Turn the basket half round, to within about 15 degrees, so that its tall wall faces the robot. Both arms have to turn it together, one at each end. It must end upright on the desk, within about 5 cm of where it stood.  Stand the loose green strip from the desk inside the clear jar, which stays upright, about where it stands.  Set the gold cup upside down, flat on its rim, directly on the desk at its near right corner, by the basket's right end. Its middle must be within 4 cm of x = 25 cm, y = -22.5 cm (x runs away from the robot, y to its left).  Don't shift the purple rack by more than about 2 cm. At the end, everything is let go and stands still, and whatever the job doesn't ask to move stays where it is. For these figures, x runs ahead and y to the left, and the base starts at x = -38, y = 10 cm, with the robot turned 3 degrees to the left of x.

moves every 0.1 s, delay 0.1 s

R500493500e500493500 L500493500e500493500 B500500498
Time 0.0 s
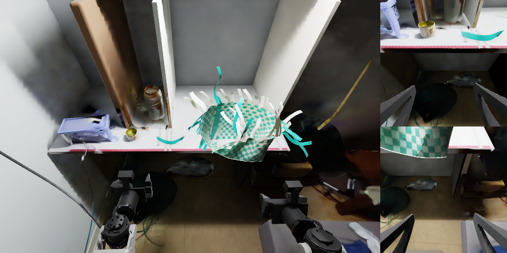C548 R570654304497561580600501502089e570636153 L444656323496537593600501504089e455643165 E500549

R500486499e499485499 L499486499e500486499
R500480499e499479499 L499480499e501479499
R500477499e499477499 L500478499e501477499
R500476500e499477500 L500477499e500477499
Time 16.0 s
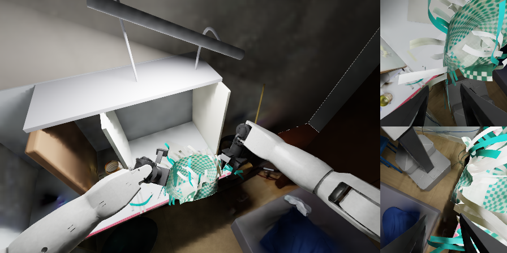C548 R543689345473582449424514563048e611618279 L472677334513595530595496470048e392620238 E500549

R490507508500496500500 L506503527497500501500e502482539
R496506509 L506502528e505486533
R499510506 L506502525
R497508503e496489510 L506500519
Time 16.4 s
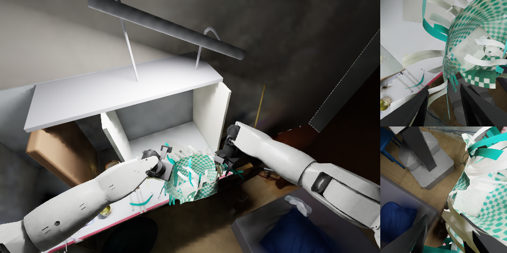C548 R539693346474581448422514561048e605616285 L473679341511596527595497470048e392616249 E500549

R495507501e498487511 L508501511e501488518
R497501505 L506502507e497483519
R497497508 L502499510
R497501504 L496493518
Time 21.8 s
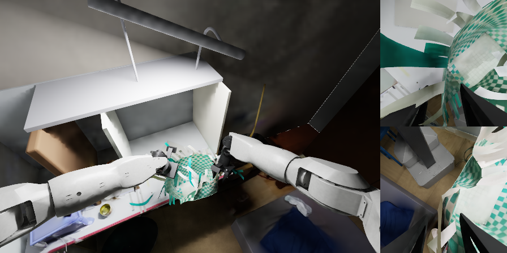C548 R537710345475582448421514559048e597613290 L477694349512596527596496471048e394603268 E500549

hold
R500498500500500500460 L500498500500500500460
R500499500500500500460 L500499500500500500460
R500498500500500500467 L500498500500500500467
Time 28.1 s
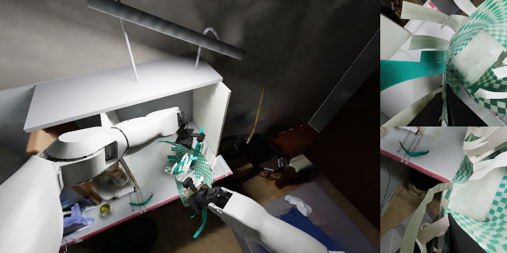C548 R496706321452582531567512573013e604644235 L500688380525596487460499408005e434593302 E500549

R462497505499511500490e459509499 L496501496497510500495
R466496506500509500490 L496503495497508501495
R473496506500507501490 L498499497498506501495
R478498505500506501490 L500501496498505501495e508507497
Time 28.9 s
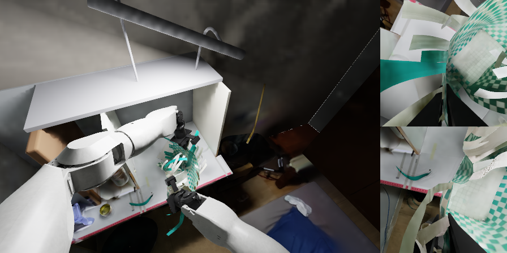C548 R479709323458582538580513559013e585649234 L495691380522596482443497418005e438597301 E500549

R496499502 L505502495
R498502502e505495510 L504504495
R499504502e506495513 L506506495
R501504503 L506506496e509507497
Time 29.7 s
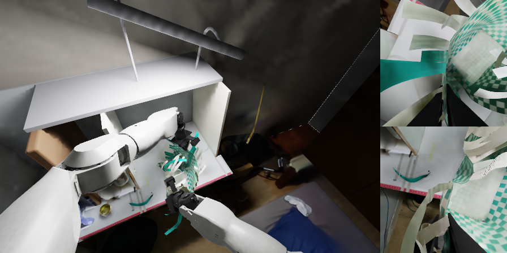C548 R478711325459582540581513557013e585649237 L495693381521596482442497419005e442600300 E500549

L505502494
R499499499 L505502494
L505502494
R499499499 L505502494
L504501495
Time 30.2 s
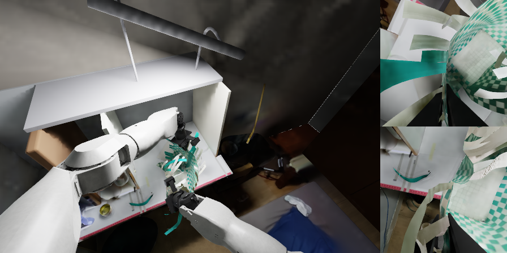C548 R478711325459582540581513558013e585649237 L495693381521596482442497418005e442600300 E500549

R499499499500499500535 L503501495499499500540
R499499498500499500535 L503501495499499500540
R501500500500500499528 L501501495498501500540
R503499503500501499508 L499497499499501501522
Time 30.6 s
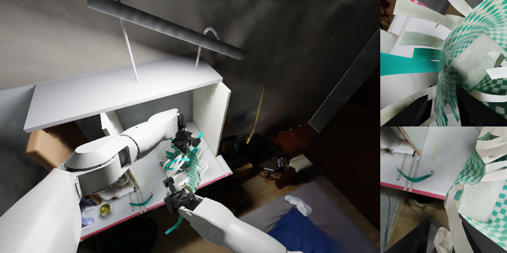C548 R477711324457581539580513559046e585649237 L497695379522596481443497418048e442601300 E500549

R502498502 L500495501500500500508
R501497501 L497495502
R501497502 L496497502
R501498501 L498497501
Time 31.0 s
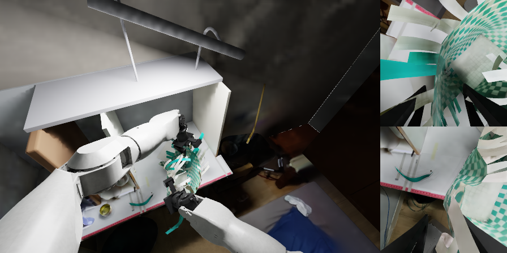C548 R477712324458582539580513559047e585649237 L498695379522595480443497418056e442601300 E500549

R501498500 L498497501
R500475500 L502483498
R500452500 L506469495
R506442502 L505464493501498499500
R515449502501498501500 L502466492503494498500
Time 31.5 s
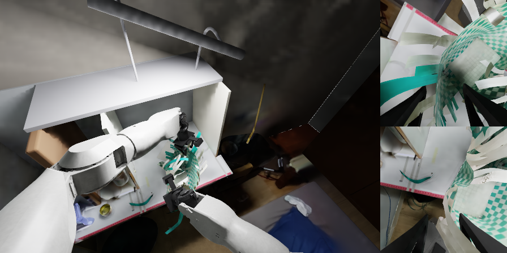C548 R477697324457582539580513559047e588648237 L500687377522596481444496417056e436599299 E500549

R530472503502498500500e540488512 L495480488503492498500
R540490504502498499500e551483517 L490492487504490498500
R547498505502497498500 L490500484503490498500
R535495510502499498500 L492503486501494498500
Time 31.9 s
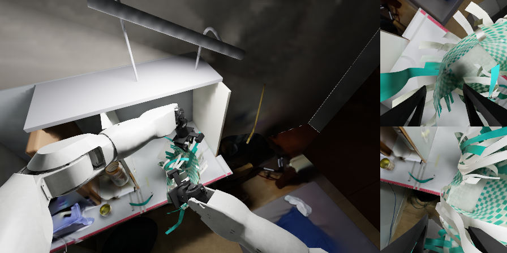C548 R486690324456581538578514561047e597646239 L499680375526596489454503412056e425596296 E500549

R528492508502499499500 L494500487501493498500
R526491503502497501500e538479513 L495496488503490497500
R534491502502497501500e547473515 L497495484504490496500
R535495508 L493499489502494498500
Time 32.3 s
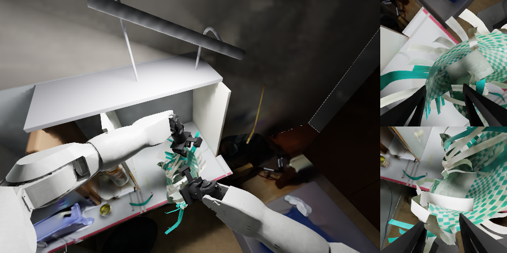C548 R497688324453580537575514565047e611640243 L498679369531595497466509406056e415598290 E500549

R537493513503500498500 L491501487501494499500
R531491506502498500500e534477507 L493499487503491498500
R535490502502496501500e539472507 L496497482504490496500e478509476
R531496504 L494499487501493498500e486507482
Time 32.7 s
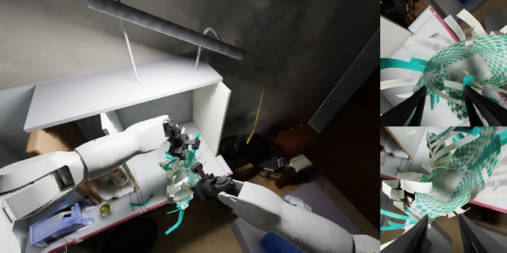C548 R510685326452579538573513567047e624632245 L496678365535594505477514404056e408600284 E500549

R534494510502500498500 L492503486501493499500
R531492506501498500500 L493502486503491499500
R534490503502497500500e533471502 L497497484504490497500
R531495505e526475503 L495500487501494498500
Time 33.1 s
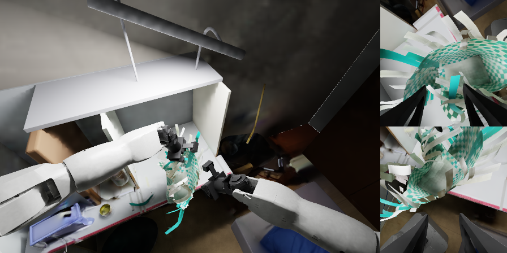C548 R522683330451578539572510569047e634625246 L494678361536592514490519402056e402603277 E500549

R531494506502499499500 L493503486501494498500
R531491506502498501500 L496499487503491497500
R537491504501497500500 L497498484503490497500
R531495504 L496503485500494499500
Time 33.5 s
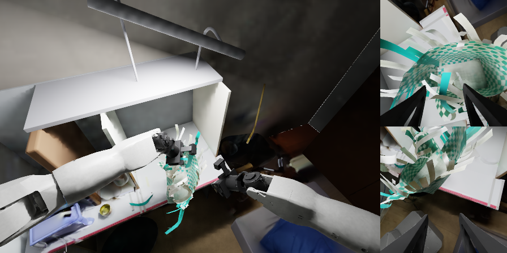C548 R533681331450577539570510571047e643617246 L492678357537590522502523403056e397605271 E500549

R529493509502499499500 L497503484501493498500
R529491509503497501500 L499500483504489497500
R529492509502497500500 L499499483504490497500
R524494517502498498500 L498508474503488497500
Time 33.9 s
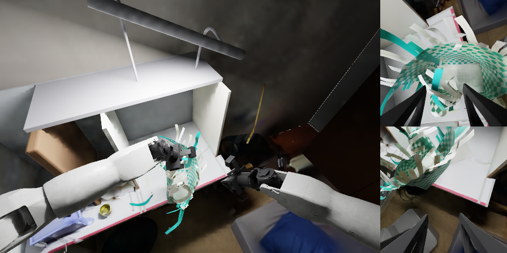C548 R544679334449576539568508573047e649610245 L492677353537588531515528405056e394609263 E500549

R510493524503497499500 L501508471504484496500
R489493527503497501500 L505508470504485495500
R475494527502497501500 L507510469503486496500e502523464
R470496522501497501500 L506510472502488497500
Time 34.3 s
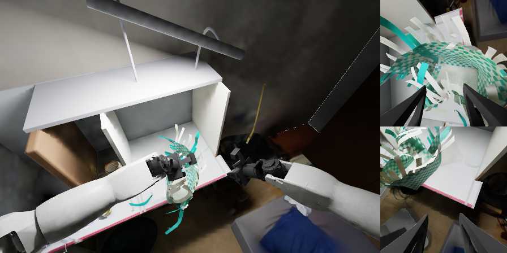C548 R544678345449576541566504575047e648609250 L492680345533583545535533412056e393615251 E500549

R469497521501497501500 L508510475502490497500
R470498522502497501500 L511509477502491496500
R470498524502497500500 L513508479502491496500
R478497514 L510505484500495498500
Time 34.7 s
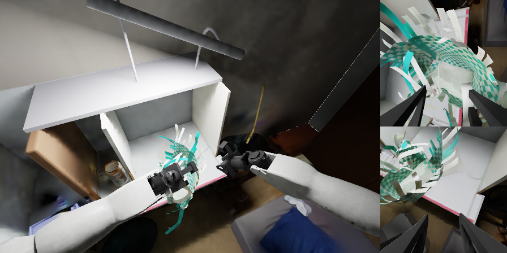C548 R534678352447574540563503578047e640613257 L493682339529580553547536420056e395622242 E500549

R477496515 L511506484500495498500
R476498519501498501500 L510504487503492497500
R471500523501497500500 L512504485504491497500e511513481
R477496515 L513509480499496497500e506506490
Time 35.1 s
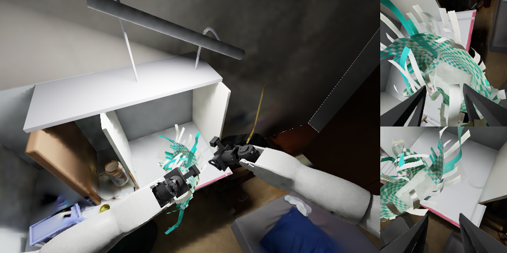C548 R526678359446574540561502579047e632616264 L495684336524577560557539427056e399627235 E500549

R476494516501498501500 L512508482499496497500
R475497518501498501500 L508503489503492498500
R473501524502498500500 L512503487504490497500
R477497514 L515506483501495497500
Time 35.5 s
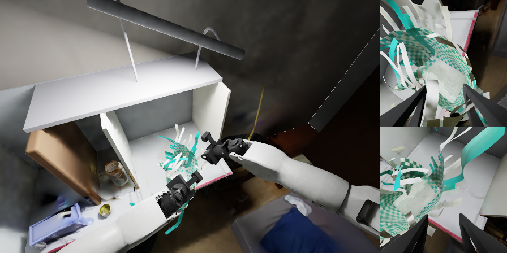C548 R516679368445574540559501580047e623618272 L498686331519573565566540436056e403632228 E500549

R475495514501497501500 L514509480500495497500e509506488
R473497518501497501500 L511505485502493497500e510506488
R476499523 L508502489503492497500
R477494516502498501500 L508502491502494497500
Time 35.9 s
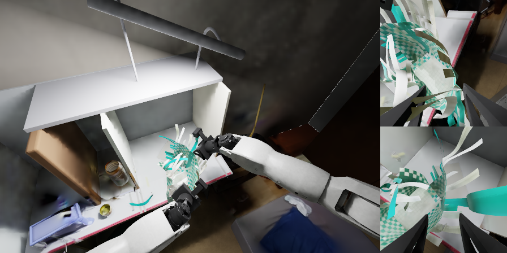C548 R508678374444573539557501582047e615618277 L501690325516572567571538441056e407636223 E500549

R480498510 L510507488500496498500
R485503509 L506507492501497499500
R489505509 L505506495501497499500e504500499
R489503506500498500500 L503506497501497499500e501499502
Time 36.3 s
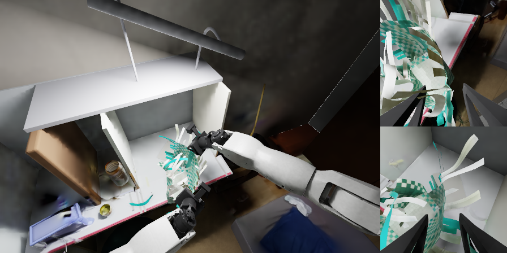C548 R501679379442572539556500583047e607618282 L504692322514570570576538448056e411639219 E500549

R490501505 L503505497
R493500506 L501501500501498499500
R493500505 L500501500
R493501503 L502502499501498499500
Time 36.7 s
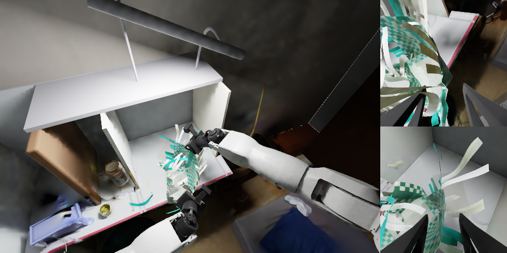C548 R498680381442572539555500583047e603618284 L505694321513569571577538449056e412639218 E500549

R492502503 L502503498501497500500
R494501502 L502503497e500498503
R497499501 L502500497e498496506
R498498500 L501498500
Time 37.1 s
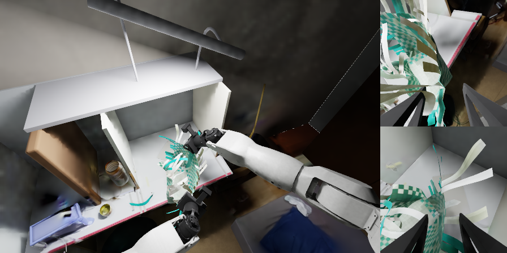C548 R496681382442572538555500583047e601618285 L507696318512570571579536450056e413640218 E500549

L497496504
L498497503
L499497501
L499497501
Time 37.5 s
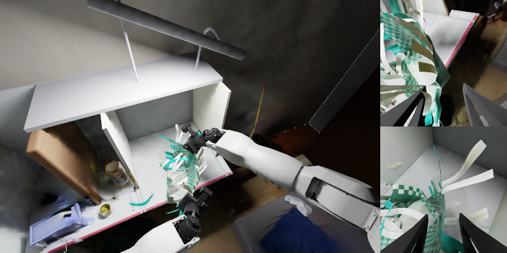C548 R496681382442572538555500584047e600618285 L506695320512569571579537451056e413640219 E500549

L499498501
hold
hold
L500498500
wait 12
R500498500
hold
hold
R496501502501498500500 L499500504500498499500
R492503505501496500500 L498503508500497499500
R489505507501496500500 L497505511500496500500
R487502508501496500500 L501506509499496499500
R489506506 L502509508499498498500
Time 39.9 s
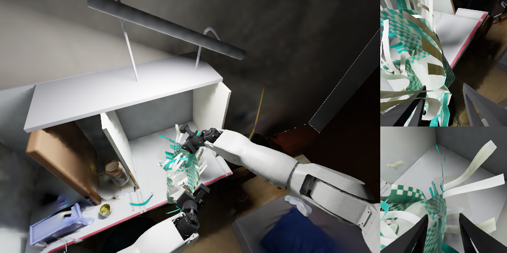C548 R492684384439571536550499587047e597617287 L504698323508569572581538455056e414640220 E500549

R493510505 L500510508
R496512503 L498510506
R497511501 L499508504
R497508500 L500507503
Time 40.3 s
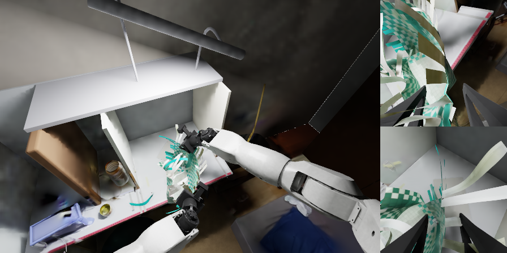C548 R490687386439571536549498587047e592617288 L503701326508569572582537457056e416641221 E500549

R497506500 L501507502
R498506499 L501506502
R498507499 L502505502
R499508499 L502505502
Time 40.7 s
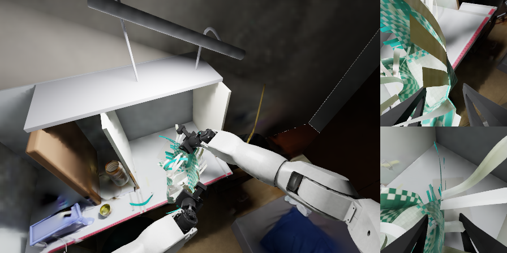C548 R489690387439571536549498587047e590618289 L502705328507569572582537457056e416641222 E500549

R499506499 L502503500
R499502498 L503500499
L503499499
L503499499
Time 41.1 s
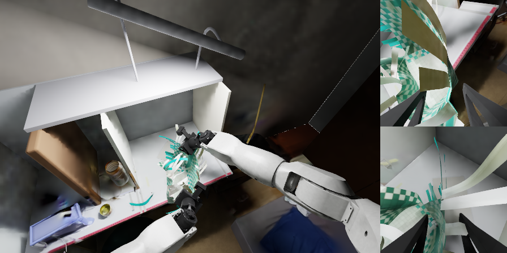C548 R489691387439571536549498587047e589618289 L502706328507569572582537456056e416641222 E500549

L503499499
L503499499
L502499499
L502498500
L501498500
R501498501 L501498500
R501498501
R500498500
R500498500
R500498500
R500498500
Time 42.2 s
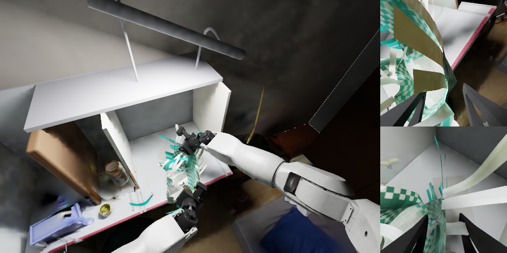C548 R489692387439571536549498587047e589618288 L502706328508569572582537456056e417641222 E500549

hold
hold
hold
L500498500
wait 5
R500498500
hold
R500498500500499500460 L500498500500499500460
R500498500500499500460 L500498500500499500460
R500498501500499500469 L500498500500499500460
R500498500500500500489 L499498500500500500479
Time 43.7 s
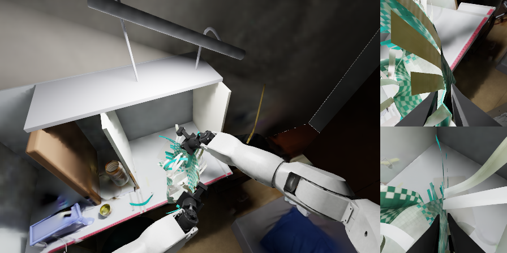C548 R489692386439571535548499588009e588618288 L503706328508569572582536456018e417641222 E500549

R502499501500500499495 L497498501500499500485
R502499501500500500495 L498498501500499500486
R502499501500500500495 L499498500500499500486
R502500501 L498498501
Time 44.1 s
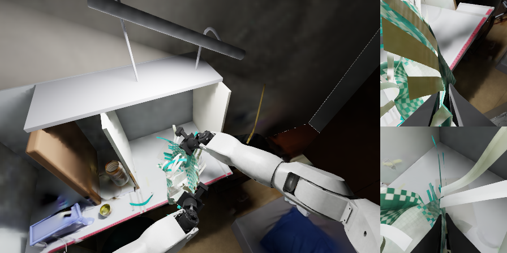C548 R487691386438571534547499588006e588618288 L504706328508569572582536456014e417642222 E500549

R502500501 L498498501
R502499501 L499498501
R502499501 L499497501
R502499501 L499498501
R502499501 L499498501
R502499501 L499497501
R502499501 L499498500
L499498501
L499498501
L499498501
L499498500
L499498500
L499498501
L499498501
L500498500
R501498500
L500498500
L500498500
R500498500 L500498500
R500498500 L499498500
L499498501
R500498500 L500498501
R500498500 L500498500
R500498500
R505487499500503500495 L499488497500503500490
R509476497500505500495 L499477495500506500490
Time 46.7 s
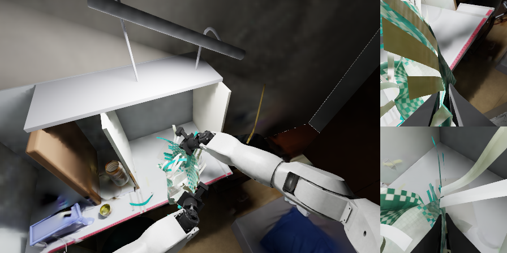C548 R488691386439571535548498587006e590619287 L504705328510569572582535455014e415640223 E500549

R521480493500510501495 L495483489500511501490
R530490488500515501495 L495493484500515501490
R524498489500512502495 L495499486500512501490
R524503484499512501495 L494500486499512502490
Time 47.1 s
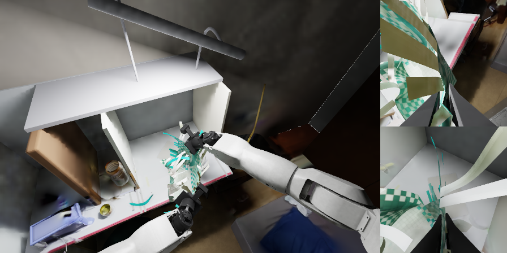C548 R498686383446571545562498578006e599622281 L504700323522569570574535442014e407635224 E500549

R528499484499515501495 L494498487500516502490
R522494491500512502495 L492497492500512502490
R521497488500512502495e510515472 L489497495500512502490
R526495487500516501495e509518466 L490496495502516501490
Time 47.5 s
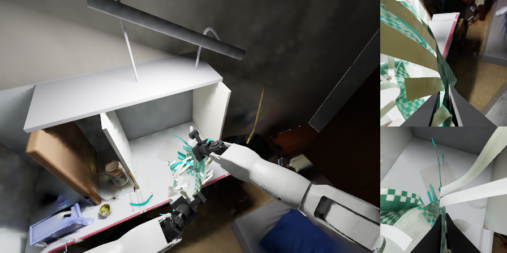C548 R506687378454572552574498568006e605627273 L504700318533569565563535431014e399630226 E500549

R520497489500512502495 L490499494500512502490
R519502484500512502495 L488501494499512502490
R526500484499516501495 L489499497500515502490
R530496486501520501495 L486498502500520502490
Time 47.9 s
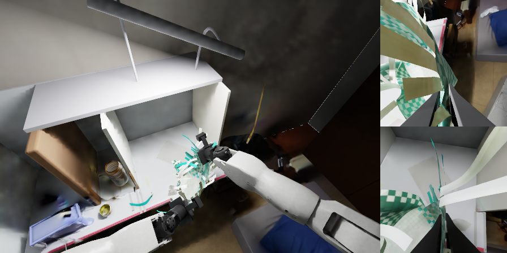C548 R516687374465572560586498552006e608632263 L502700315546568557549535420013e392623230 E500549

R525498484500519502495 L483499505500519502490
R522498484500519502495 L483499509501519502490
R520497486501520502495 L483499512501519503490
R516497487501520502495 L482500517501519503490
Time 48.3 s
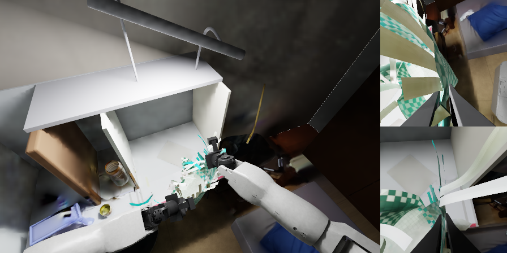C548 R529687368484572568597497526006e608638250 L499700316560567542524536410013e387616236 E500549

R515497489501520502495 L483500519500519502490
R513496490500519502495 L483500522500519502490
R511496491501519502495e462517472 L484499524500519502490
R509496493501519502495e453518471 L486499527500518503490e509497522
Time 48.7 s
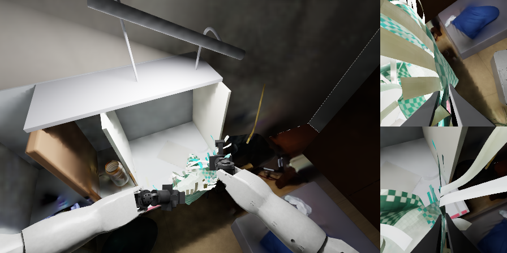C548 R538686365505571570600497496006e599645240 L493699324571566523494537407013e386611245 E500549

R506498491501518502495e452515473 L487501524499516503490e511500520
R500500492500513502495 L489503517499511503490
R498503494500509503495 L491508512499507503490
R499503497500507502495e467505486 L493509512500506503490
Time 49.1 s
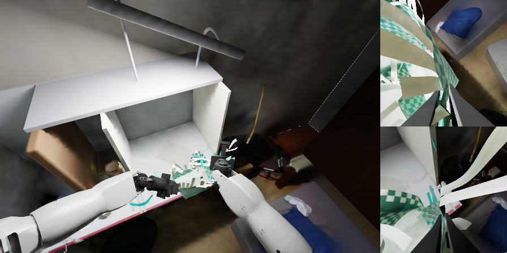C548 R541687362519571568597497476006e586650232 L490700331574567509477537410013e390612252 E500549

R499503498500507502495e462505483 L494509511500505502490
R497503496500506502495 L493508506499503503490
R493504496500502503495 L492509502498501504490
R496503499e477501489 L496509502499499503490
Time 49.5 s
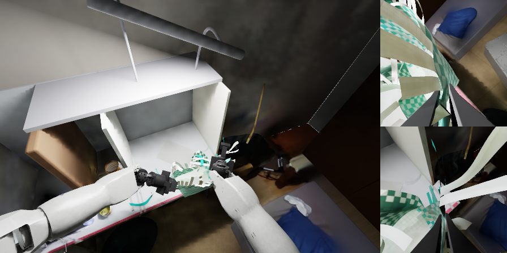C548 R542689361523571567595497470006e577651228 L489702333574567505472538412013e392613255 E500549

R496503501e471501488 L495510503499499503490
R495505497 L494511500499500503490
R491506497 L492512499499499503490
R495501500e484499494 L495508500499499503490
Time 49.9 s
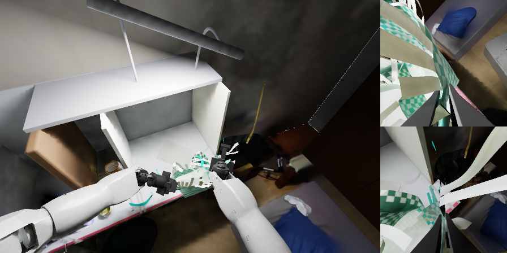C548 R543691362523570567595497470006e571652225 L489704334574567505471538412013e394613255 E500549

R495500500e484499495 L495506500499499503490
R495501497 L494506499498499504490
R494500497 L493506498498499504490
R494500498 L493506498498499504490
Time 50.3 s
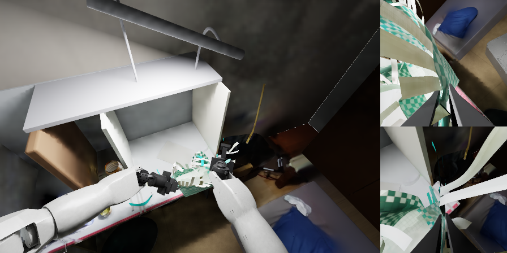C548 R543691363524570568595497470006e569652224 L490704335575566505472539412013e394614255 E500549

R495500498 L494506498498499504490
R495500498 L494506498498499503490
R497500498 L494505498499499503490
R497500499 L494505498498499503490
R497499499 L495504499499499503490
R498499499 L495504499499499503490
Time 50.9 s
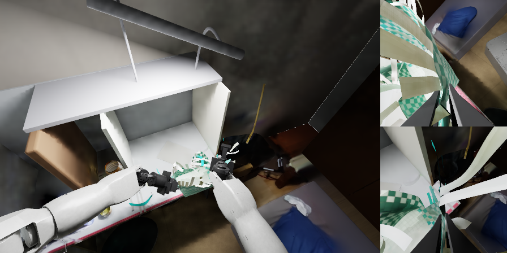C548 R543691362523570568595498469006e569652224 L490704335574567505471538412013e394614256 E500549

L495504499499498502490
L495504499
R499499500 L495504500
R499499500 L495503500
R499498499 L495503500
L495503501
L495503500
R499499500500500500540 L495503500499499502525
R499499500500500500540 L495504500499499502525
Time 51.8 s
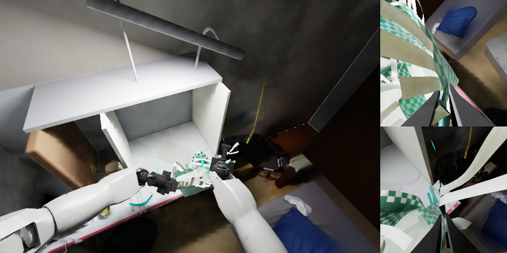C548 R542692362522571567595499470014e568652224 L489705336573568506473538412017e394614256 E500549

R501496501501500499535 L496502497499501502520
R502490506502501499515 L504497494
R503492505 L505497496
R502493505 L504497497
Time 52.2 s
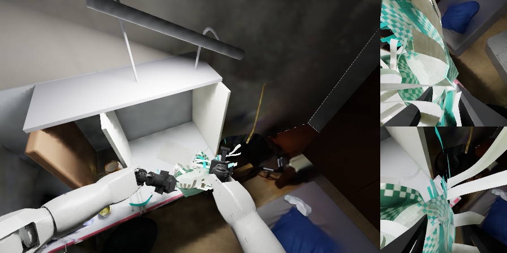C548 R542694360523572566595498470049e568652223 L486706336572569507473537411036e394614255 E500549

R501495503 L503498498
R501496501 L502498498
R500478501 L494478492
R500460500 L485457487
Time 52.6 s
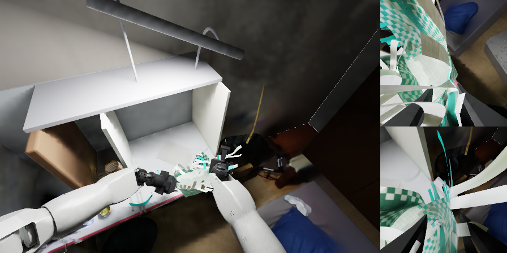C548 R543692360524571566595497469049e568652222 L488704334572569505472536411036e391611254 E500549

R500455497505496503500e492499486 L475456487500496500500
R501462493508493506500e502500476 L468465495500492502500
R505483482509492507500 L472483496498490502500
R506497478510489507500 L480493496497490501500
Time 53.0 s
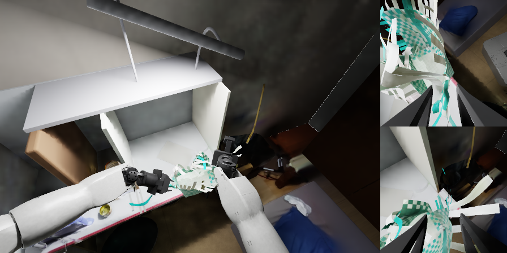C548 R541674360512564576597508478049e570652217 L478690331571570510478535409036e382604248 E500549

R514499478511489505500 L483500495497490501500
R516497480512489505500 L484500493497490501500
R512494481512489506500 L483499495497490501500
R511494480512489506500e538490470 L479498498497489502500
